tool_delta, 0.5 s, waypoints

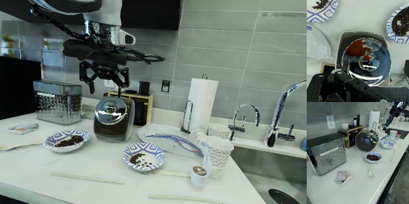R -158 73 426, -7 93 37, -100 -3 -9, 88. Camera 301, 2 18 98, 99 -11 0

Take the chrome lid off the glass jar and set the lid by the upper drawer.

R476497504501495494500
